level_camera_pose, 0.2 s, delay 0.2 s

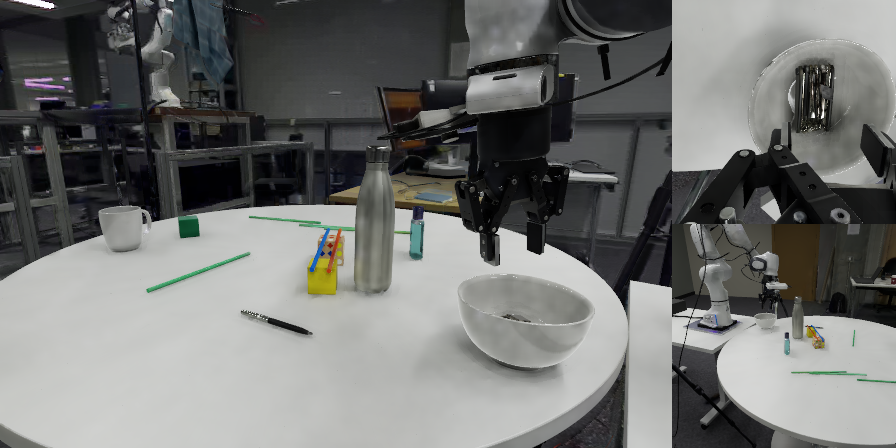R 213 145 453, 12 99 4, 95 -12 28, 58. Camera 285, 0 24 97, 100 0 0
R553536363512599504595488528058

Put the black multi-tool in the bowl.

R554536363512599503595488528058
